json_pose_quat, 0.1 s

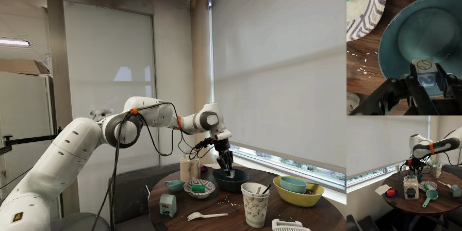R 767 37 88, 14 -21 -97, 92 38 5, 31. Camera 167 -568 416, 45 89 -5, 89 -45 -4
{"arm": {"position": [0.767, 0.037, 0.088], "rotation": [0.115, 0.553, 0.824, -0.049], "gripper": 0.031}}

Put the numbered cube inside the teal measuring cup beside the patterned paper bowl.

{"arm": {"position": [0.726, 0.049, 0.111], "rotation": [0.121, 0.557, 0.820, -0.053], "gripper": 0.000}}
